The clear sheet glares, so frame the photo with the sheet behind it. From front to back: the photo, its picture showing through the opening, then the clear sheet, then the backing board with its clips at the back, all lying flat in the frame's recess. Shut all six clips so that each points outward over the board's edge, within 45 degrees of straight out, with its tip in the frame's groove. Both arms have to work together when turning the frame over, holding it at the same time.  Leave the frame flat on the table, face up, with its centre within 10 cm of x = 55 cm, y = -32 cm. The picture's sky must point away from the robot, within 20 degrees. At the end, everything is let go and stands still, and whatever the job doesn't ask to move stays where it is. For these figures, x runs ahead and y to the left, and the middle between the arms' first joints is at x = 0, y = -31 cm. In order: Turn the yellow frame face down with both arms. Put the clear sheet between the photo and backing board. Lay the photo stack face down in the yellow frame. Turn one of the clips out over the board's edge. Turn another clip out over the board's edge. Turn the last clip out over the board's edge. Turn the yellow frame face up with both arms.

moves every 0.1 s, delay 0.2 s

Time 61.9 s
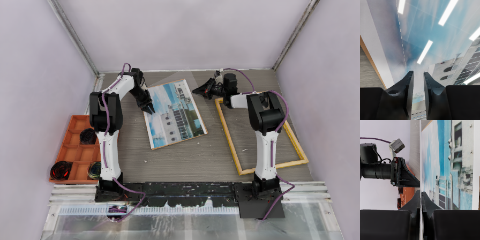C561 R513690405416522549530595508001 L456710383531595502590469531016

R549470512 L469486497502500515500
R547476509500499497499 L468486497502501516500
R532484503499498497499 L472485499502501513500
R532488502498498497499 L475485499502501511500
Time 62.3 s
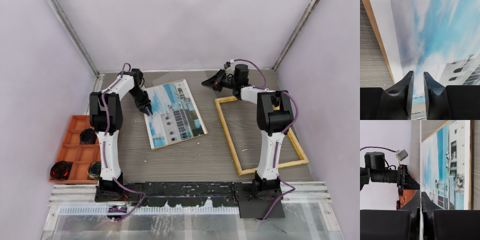C561 R526682411418523552533594510001 L452711381523597500592478531016

R534490502498497497499 L477486499502501510500
R542490505498498498499 L476487499502501510500
R537493504 L479487500503501508500
R539501504497499498499 L481489500502500507500
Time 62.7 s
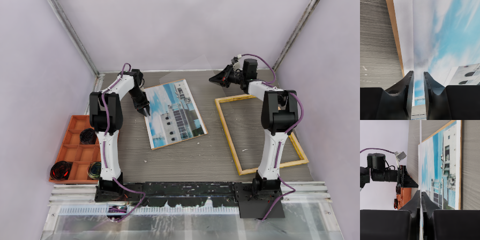C561 R535678414418525552536593512001 L449712380515599498594486531016

R537508503494498498499 L484490500502500505500
R540508506494497498499 L485492500502500504500
R533512503493498499499 L486492500502500504500
R537517502492499500499 L486492500502500504500
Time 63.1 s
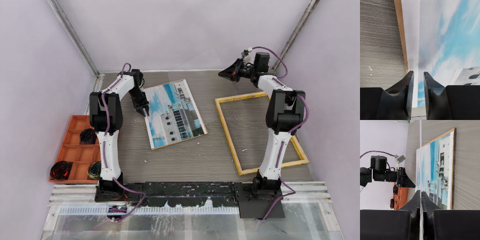C561 R547672418419525554539591516001 L448712380513599498595489530016

R538518500491499500499 L486491502503500504500
R542515504492498500499 L486492502503500504500
R533514501492498500499 L487491502503500504500
R535518500492498500499 L487490503503500503500
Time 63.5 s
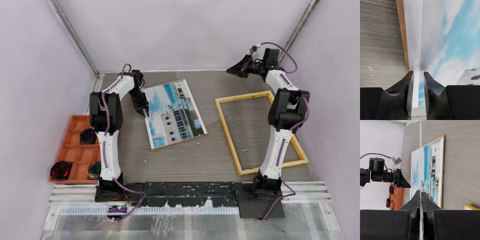C561 R558671422420527554542589517001 L447713379512599498595489530016

R535523498491498500499 L487489503503500503500
R536525500491497501499 L487489503503500503500
R536529499491498501499 L489489502503500503500
R533531495490498502499 L491489502503500502500
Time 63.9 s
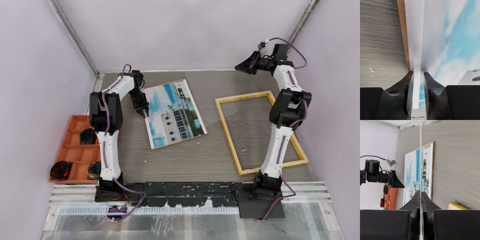C561 R569671426422529555546587519001 L447713379511599498595490530016

R519526490490498503499 L493489502
R507524487490498504499 L496489502
R500522486490498505499 L499489502
R498524488491498505499 L501493501
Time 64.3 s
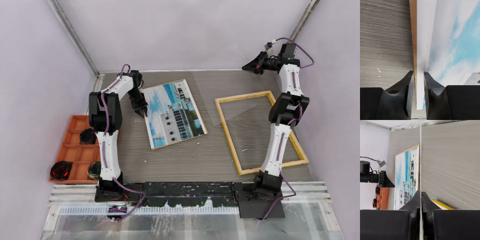C561 R579675429423532556550585519001 L444713379509600499595492529016

R498522490493498505499 L502498499
R499519491494498505499 L502502498
R499517492495498505499 L501502498
R499514493497498504499 L501502498
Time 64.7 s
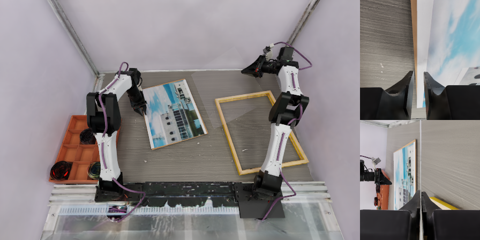C561 R578681427423534554549586515001 L444710380509600501595491529016

R499517493497498504499 L501502499
R500517494497499503499 L501502499
R501516495 L501502499
R502515496 L500502499
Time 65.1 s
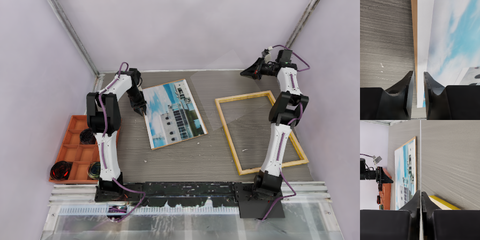C561 R578683426421533552546588514001 L444710380509600501595491529016

R503513496
R504511497 L500502500
R504509497
R504509498
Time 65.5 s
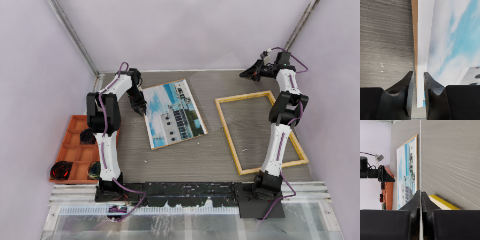C561 R577685426420531551543589514001 L444710380509600501595491529016

R504509498
R504509498
R504509498
R504507498
R505504500500501497499
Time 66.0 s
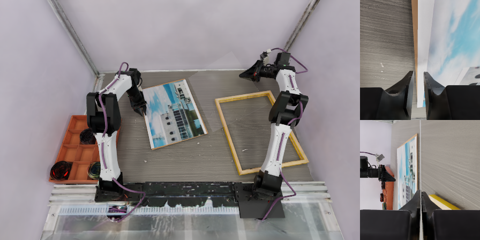C561 R577686426419531550542590513001 L444710380509600501595491529016

R504501500501501497499
R504500501501501497499
R503500501501501497499
R503500501501501497499
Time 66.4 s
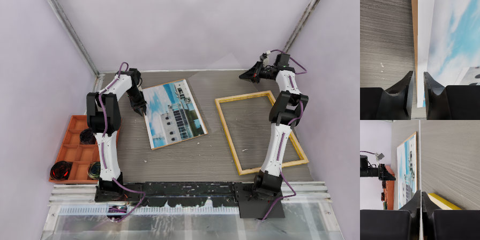C561 R577687425419531550542590512001 L444710380509600501595491529016

R503500502
R503500502
R503500502
R502500502
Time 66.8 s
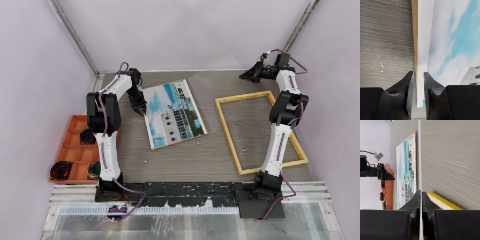C561 R577687425419532550543590512002 L444710380509600501595491529016

R502499503
R502499503
R502499503
R502501502
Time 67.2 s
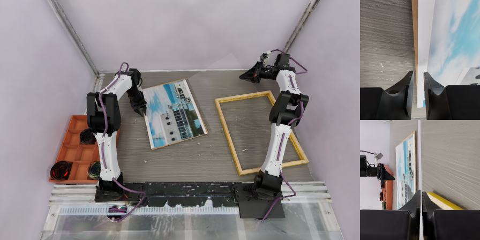C561 R577687424419532550543589512002 L444711380509600501595491529016

R501501502
R501502502
R501502502 L500501500
R501501502 L499502500
R501501502 L498505500
R501501502 L498507500
R501501502 L499510499
R501501502 L499512499
R501501502 L499514499
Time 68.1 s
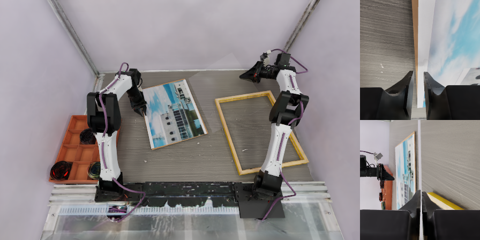C561 R577687425420532550544589513002 L444711380509600501595491529016

R501501501 L499514499
L499512500
L499510499
L499508500
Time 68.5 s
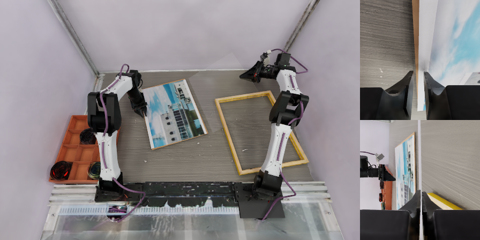C561 R577687425420533550544589512002 L444713380509600500595491529016

L499507499
L499506499
L499506498
L498506498
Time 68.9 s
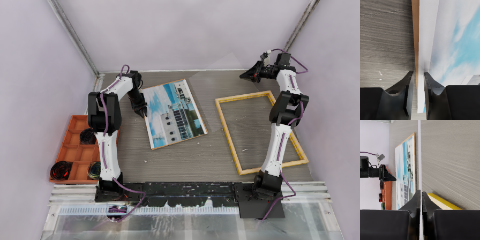C561 R577686425420532551544589513002 L444714380509600501595491529016

L499506498
L499505498
L499505498
L499505498
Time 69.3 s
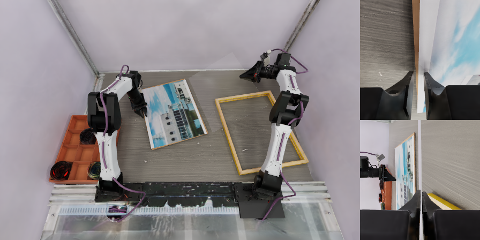C561 R578687425420532551544589513002 L444714380510600501595490530016

L499505498
L499505498
L499505498
L499505498
R498504499499500502499 L499505498
R497507499499500503499 L500504498
R494513498498500506499 L500504498
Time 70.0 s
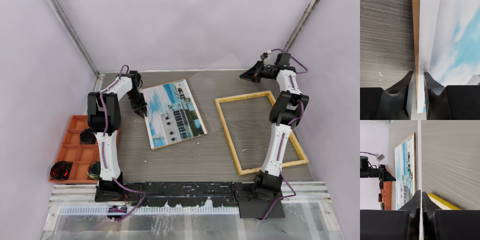C561 R578687425420532551544589513002 L444714380510599501595490530016

R490517498498499508498 L500503499
R489515499498499507498 L502503499
R488511500499498505498 L504502500
R489505501499498503498 L508502502
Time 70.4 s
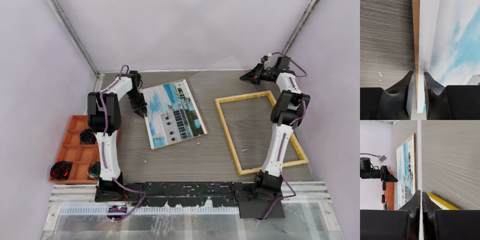C561 R578690424420529552540591511002 L444714380510599501595490530016

R490503500499498502498 L513502503
R490503500499498502498 L517502505
R490503500499498502498 L522502507
R489502500499497502498 L525503508
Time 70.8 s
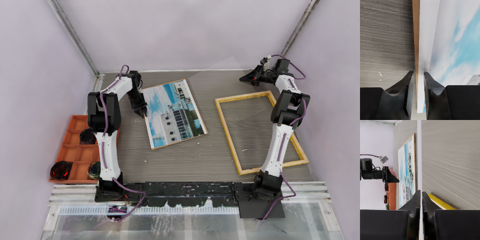C561 R578692424419528552538592510002 L444714380509600501595491530016

R490502500 L526503507
R491502500 L525503507
R492502500 L524503507
R493502500 L521503506
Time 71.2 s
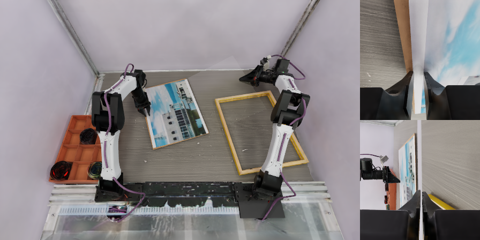C561 R578692424419528552538592510002 L449714382508600501595492529016

R496503499 L519503505
R499506497 L518503504
R500506496497500502498 L519503505
R500506496497500502498 L519503505
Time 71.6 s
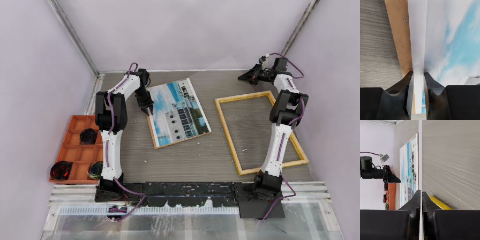C561 R576690425419527551538592512002 L452714383508600501595492529016

R500506496497500502498 L519503504
R500506496497500502498 L518503504
R500506496498500502498 L516503503
R500506496 L514503503
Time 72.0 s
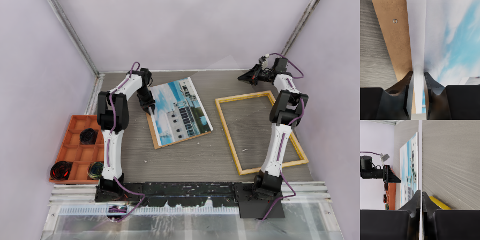C561 R576691425419527551538592512002 L454714384507600501595493529016

R500504497 L513503503
R499502498 L512504503
L512503503
L512504503
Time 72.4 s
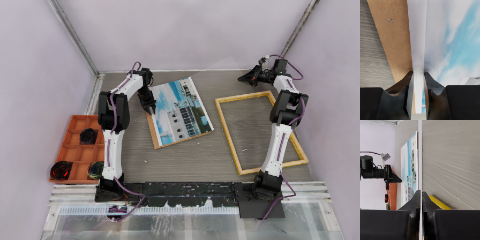C561 R576692425418526551537592512002 L455714384507600501595493530016

L511503502
L508503502
L505504501
L503504500
